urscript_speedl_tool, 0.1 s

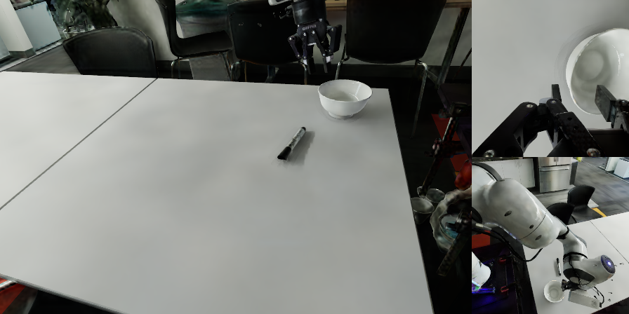R 187 299 732, 21 95 -22, 67 -30 -68, 44. Camera 405, -5 61 79, 100 8 0

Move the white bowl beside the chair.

speedl(in_tool([0.001, 0.002, 0.018, 0.00, 0.00, 0.00]), a=5)
rq_move(127)
